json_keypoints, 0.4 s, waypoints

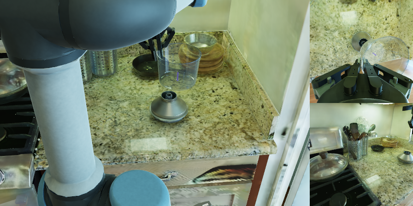R 494 -60 263, -2 -15 -99, -10 -98 15, 6. Camera -421 -6 763, 80 -4 -60, -5 -100 0
{"arm": {"points": [496.1, -42.6, 382.0, 495.1, -47.6, 261.4, 492.4, -72.8, 265.2]}}

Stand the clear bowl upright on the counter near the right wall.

{"arm": {"points": [558.4, -151.4, 281.6, 556.0, -159.0, 161.4, 550.9, -178.1, 164.4]}}
